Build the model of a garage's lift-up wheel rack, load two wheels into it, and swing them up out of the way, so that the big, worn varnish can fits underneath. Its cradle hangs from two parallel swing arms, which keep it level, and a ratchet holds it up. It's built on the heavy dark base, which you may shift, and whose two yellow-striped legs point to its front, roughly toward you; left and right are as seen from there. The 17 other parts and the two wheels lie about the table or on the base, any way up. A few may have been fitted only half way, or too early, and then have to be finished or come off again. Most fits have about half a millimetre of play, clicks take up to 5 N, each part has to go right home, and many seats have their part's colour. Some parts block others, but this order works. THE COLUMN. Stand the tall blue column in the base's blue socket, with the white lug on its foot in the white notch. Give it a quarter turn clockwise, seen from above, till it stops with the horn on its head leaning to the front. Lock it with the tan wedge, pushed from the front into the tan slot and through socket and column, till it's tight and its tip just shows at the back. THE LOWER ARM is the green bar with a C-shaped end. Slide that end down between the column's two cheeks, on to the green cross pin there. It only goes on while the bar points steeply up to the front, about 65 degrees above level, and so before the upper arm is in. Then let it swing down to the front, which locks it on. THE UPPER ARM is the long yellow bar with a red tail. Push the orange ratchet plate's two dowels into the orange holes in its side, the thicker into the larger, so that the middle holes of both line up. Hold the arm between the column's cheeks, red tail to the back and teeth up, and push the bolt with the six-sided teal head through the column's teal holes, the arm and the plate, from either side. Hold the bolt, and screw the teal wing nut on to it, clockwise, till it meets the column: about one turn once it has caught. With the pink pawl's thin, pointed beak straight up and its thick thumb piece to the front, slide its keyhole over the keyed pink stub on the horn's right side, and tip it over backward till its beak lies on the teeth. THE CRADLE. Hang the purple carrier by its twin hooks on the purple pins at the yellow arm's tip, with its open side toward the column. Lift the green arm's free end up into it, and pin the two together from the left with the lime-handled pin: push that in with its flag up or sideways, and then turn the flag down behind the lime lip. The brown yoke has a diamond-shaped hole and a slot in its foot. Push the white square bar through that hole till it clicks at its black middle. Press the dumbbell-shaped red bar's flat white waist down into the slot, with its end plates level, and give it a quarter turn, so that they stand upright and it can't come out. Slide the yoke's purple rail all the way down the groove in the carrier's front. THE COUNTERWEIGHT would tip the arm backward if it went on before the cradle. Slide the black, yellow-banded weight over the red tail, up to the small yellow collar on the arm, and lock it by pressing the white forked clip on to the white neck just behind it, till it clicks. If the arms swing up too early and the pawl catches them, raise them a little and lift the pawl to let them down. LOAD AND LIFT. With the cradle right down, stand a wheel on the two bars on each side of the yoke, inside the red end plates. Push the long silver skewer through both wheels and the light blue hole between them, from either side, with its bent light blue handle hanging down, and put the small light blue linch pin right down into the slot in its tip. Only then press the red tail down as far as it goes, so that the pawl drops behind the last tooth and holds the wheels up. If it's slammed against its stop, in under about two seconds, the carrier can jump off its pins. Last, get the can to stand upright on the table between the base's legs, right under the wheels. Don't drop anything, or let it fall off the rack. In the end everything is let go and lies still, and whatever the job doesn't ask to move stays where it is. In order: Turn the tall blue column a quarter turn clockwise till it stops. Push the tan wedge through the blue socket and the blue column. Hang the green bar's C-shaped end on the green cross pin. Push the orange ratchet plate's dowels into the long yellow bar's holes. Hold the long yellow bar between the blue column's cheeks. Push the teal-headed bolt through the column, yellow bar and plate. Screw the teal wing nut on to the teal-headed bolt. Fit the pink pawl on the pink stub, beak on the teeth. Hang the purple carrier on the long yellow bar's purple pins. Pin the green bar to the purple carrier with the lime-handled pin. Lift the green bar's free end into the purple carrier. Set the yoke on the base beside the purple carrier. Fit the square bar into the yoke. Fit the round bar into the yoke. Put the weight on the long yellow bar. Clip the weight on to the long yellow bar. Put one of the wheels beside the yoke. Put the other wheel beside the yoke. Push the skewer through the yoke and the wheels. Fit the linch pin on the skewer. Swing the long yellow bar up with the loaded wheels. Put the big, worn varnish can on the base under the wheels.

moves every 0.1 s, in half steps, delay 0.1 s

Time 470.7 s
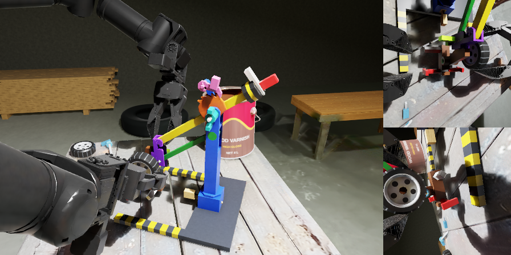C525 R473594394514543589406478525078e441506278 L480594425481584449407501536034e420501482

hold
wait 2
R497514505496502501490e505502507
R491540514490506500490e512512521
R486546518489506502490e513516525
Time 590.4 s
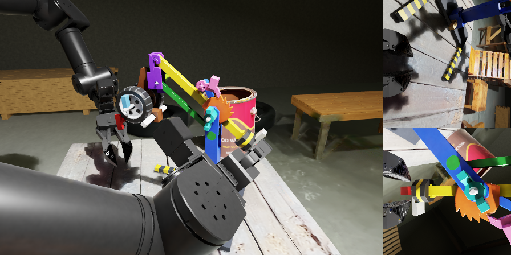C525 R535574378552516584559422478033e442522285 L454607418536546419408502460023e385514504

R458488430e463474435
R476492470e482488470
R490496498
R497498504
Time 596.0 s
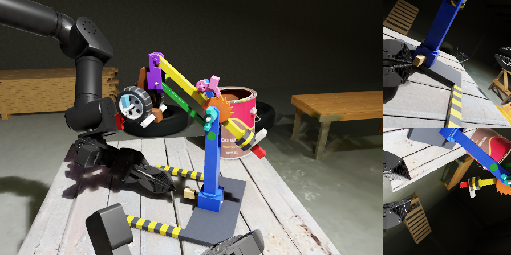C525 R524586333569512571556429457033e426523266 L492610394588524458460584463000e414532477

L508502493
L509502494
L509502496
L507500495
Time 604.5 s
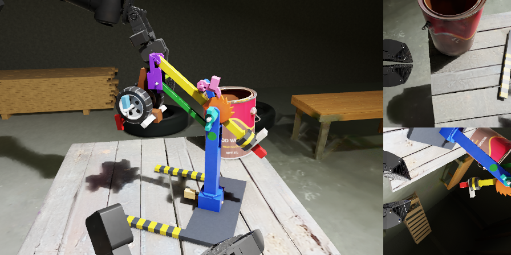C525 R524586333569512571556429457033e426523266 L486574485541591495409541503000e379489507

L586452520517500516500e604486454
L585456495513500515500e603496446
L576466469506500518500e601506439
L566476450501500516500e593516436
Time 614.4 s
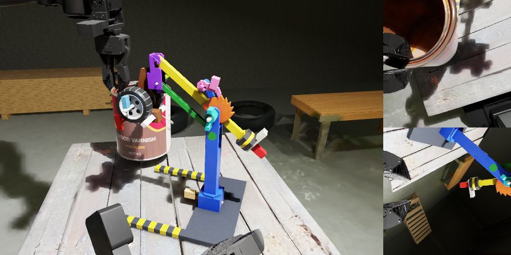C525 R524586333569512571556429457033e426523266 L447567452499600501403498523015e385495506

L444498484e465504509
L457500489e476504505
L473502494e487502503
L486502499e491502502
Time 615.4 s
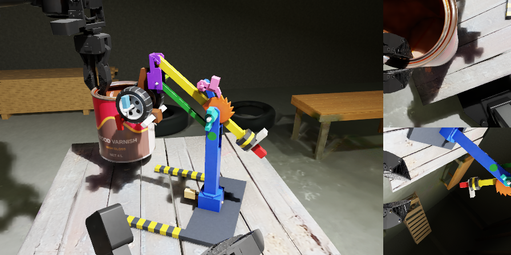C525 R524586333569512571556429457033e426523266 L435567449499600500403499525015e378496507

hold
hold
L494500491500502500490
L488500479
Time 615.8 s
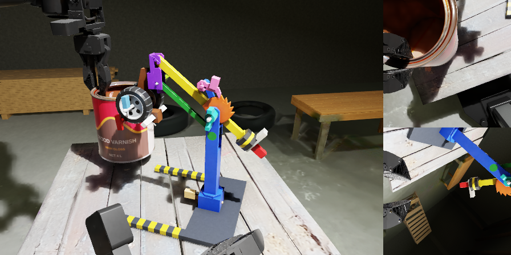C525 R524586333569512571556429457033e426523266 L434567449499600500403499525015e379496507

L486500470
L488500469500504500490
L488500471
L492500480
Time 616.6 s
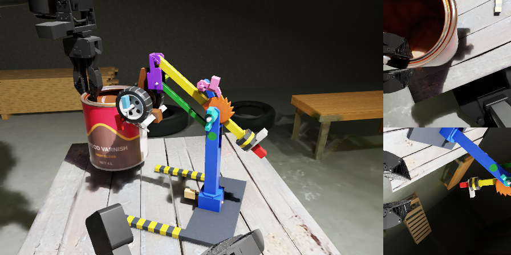C525 R524586333569512571556429457033e426523266 L430568440498600500404498527015e387495505

L496510469
L497506477e527492487
L499508477500504500490e527492487
L505510477
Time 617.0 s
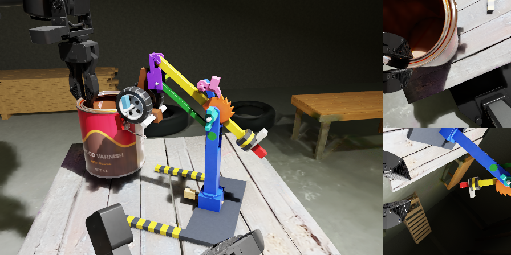C525 R524586333569512571556429457033e426523266 L429570435498600500404498528015e393495502

L504512472
L502514470500504500490
L506512471
L505512475
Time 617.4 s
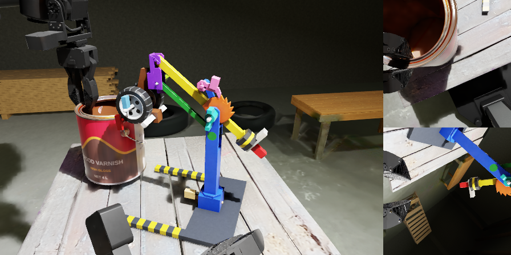C525 R524586333569512571556429457033e426523266 L430572430499600501405499530015e400495499

L507508475
L512502472
L514500470
L516500471
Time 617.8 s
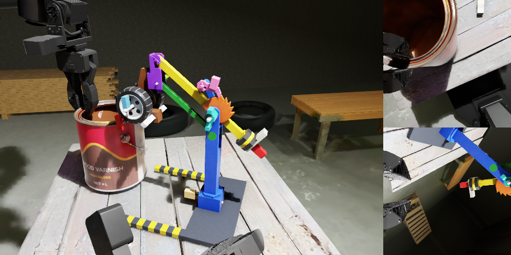C525 R524586333569512571556429457033e426523266 L431573425498600501405498530015e407497494

L514502470498502500490
L511502478
L512502480e520490482
L517500479e525488477
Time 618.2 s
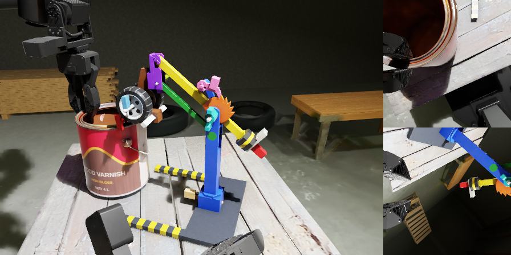C525 R524586333569512571556429457033e426523266 L434574420499600500405499531015e412498490

L525496477
L528498475
L523500476
L516500481
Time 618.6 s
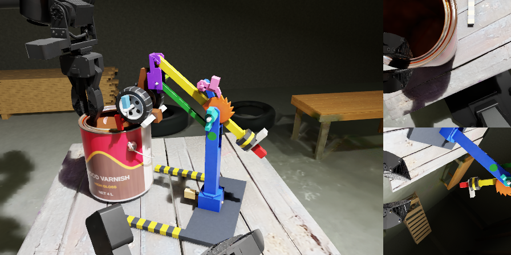C525 R524586333569512571556429457033e426523266 L437574416499600500405499531015e417497486

L518502483
L522502484500500498490
L524502485
L519504486499502496490
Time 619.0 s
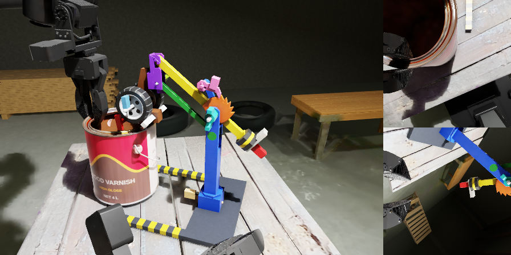C525 R524586333569512571556429457033e426523266 L441574413499600500405499531015e419497483

L519504488
L517504487
L512504490
L512502492
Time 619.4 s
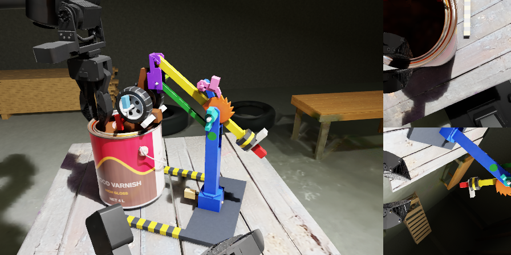C525 R524586333569512571556429457033e426523266 L445575410501600499405501531015e421497481

L511502494498500498490
L513502495
L511500494e506484493
L511500494e506482493
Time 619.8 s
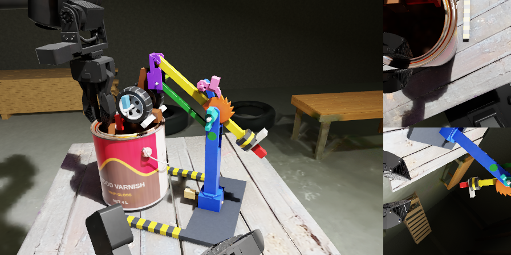C525 R524586333569512571556429457033e426523266 L446575409502600499405502531015e422497480

L515496497
L515498497501500496490
L511500496
L511500496
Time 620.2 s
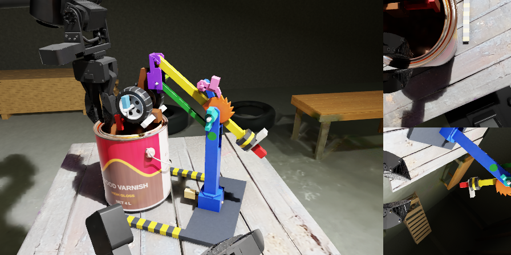C525 R524586333569512571556429457033e426523266 L448575408502600499405503531015e422495479

L511500496
L511498494
L511498494498502498490
L513498497
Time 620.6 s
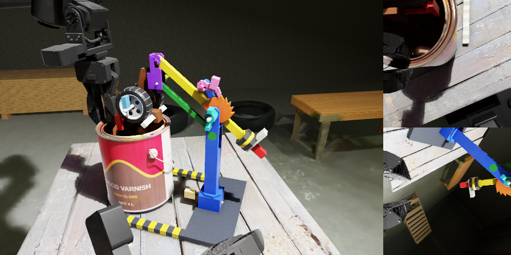C525 R524586333569512571556429457033e426523266 L450575407503600499405503531015e423495478

L513500499
L513500499501498496490
L507498497e503488495
L505498497e501488496
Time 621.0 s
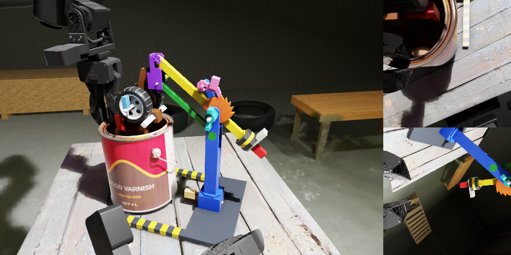C525 R524586333569512571556429457033e426523266 L451576407504600498405504531015e423495478

hold
L504498501
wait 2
L502502498
L502506500
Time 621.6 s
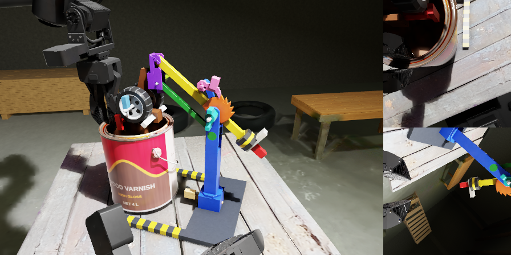C525 R524586333569512571556429457033e426523266 L452575407505600499405505531015e423494477

L500506500
L498508500
L498510500
L498508500
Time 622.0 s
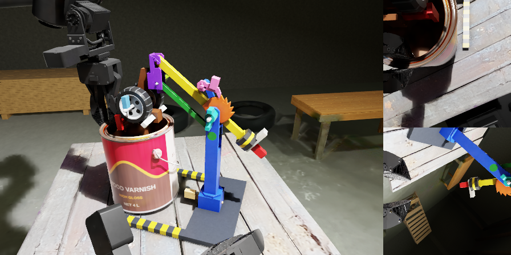C525 R524586333569512571556429457033e426523266 L452576407505600498405505531015e423495477

L500508500
L500510500
L498508500
L498510500e500492498
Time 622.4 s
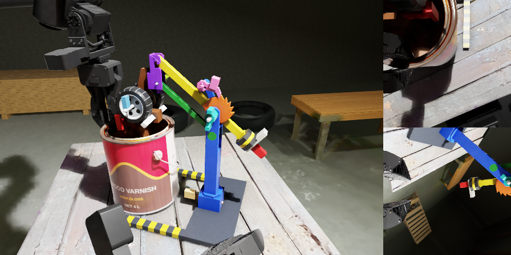C525 R524586333569512571556429457033e426523266 L452577407505600499405506531015e424495477

L500500500
L500500500
hold
hold
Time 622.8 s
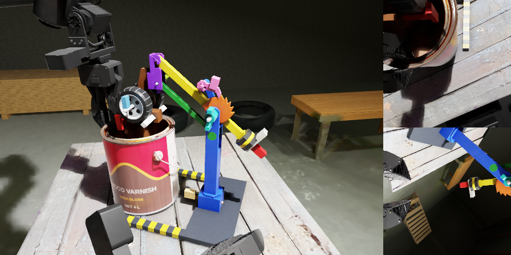C525 R524586333569512571556429457033e426523266 L453577407506600498405506531015e424493477

L498502502500500500514
L498502502500500500508
L498502502500500500506
L494502501
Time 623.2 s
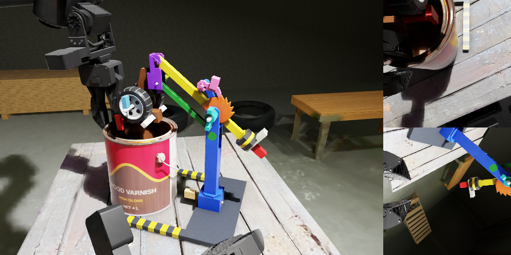C525 R524586333569512571556429457033e426523266 L453577407506600498405507531021e424493477

L496502501
hold
hold
L502496498499500496500
L509492496496500491500
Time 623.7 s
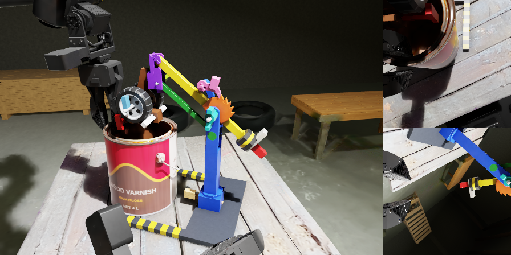C525 R524586333569512571556429457033e426523266 L453577407506600498405506531022e424493477

L505460497497500493500
L496430501
L472416508
L445422519
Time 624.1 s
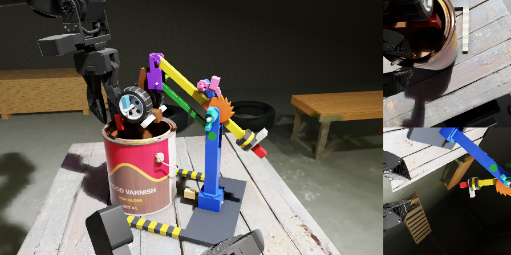C525 R524586333569512571556429457033e426523266 L452571407508600497405509531022e423490478

L459456512
L491482502
hold
hold
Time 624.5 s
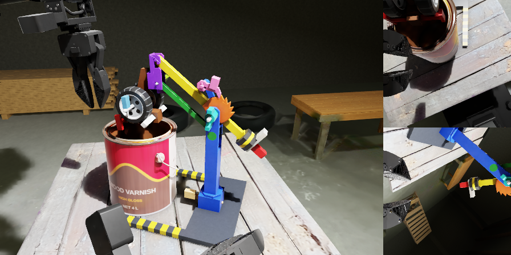C525 R524586333569512571556429457033e426523266 L445561409509600497405510531022e419486482

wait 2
L506498511e492496511
L513496546503498496500e466486534
L516498591509494498500e434474562
L510496627511494498500e400470579
L495496642508494500500e371478589
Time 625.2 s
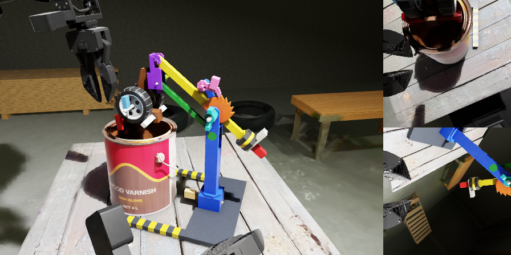C525 R524586333569512571556429457033e426523266 L447560417512599499406511531022e413484487

L475500636504494503500e356498584
L460506612497498505500e356518570
L452510580493500505500e370536552
L457512550491500504500e401540532
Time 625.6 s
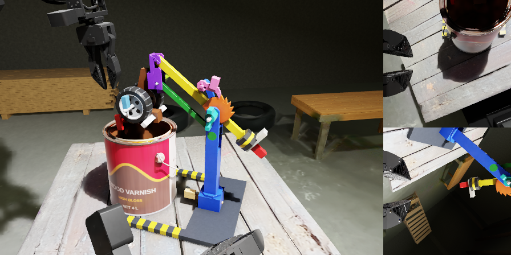C525 R524586333569512571556429457033e426523266 L443560444511599501405510531022e385483504

L471510522493502503500e439530516
L488504510e476514505
L495502503
hold
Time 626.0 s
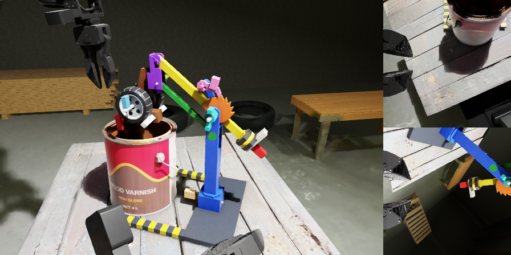C525 R524586333569512571556429457033e426523266 L439561449510599497405510531022e372488508

hold
hold
hold
hold
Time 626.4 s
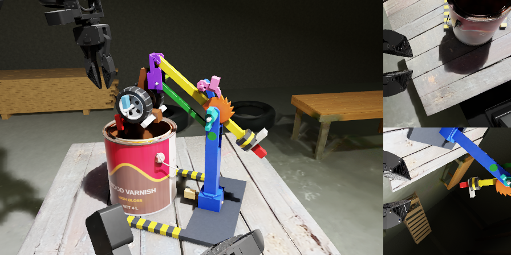C525 R524586333569512571556429457033e426523266 L439561449510599497405510531022e372488508

hold
hold
hold
hold
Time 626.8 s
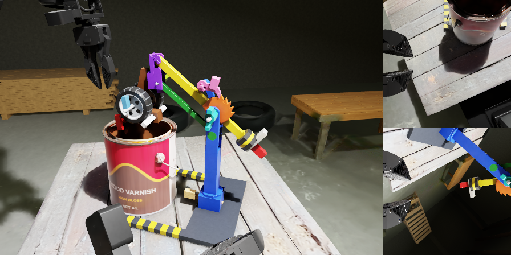C525 R524586333569512571556429457033e426523266 L438561449510600497405510531022e372488508

hold
hold
hold
hold
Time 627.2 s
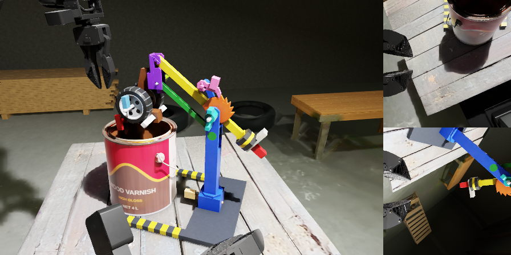C525 R524586333569512571556429457033e426523266 L438561449510600497405510531022e372488508

done
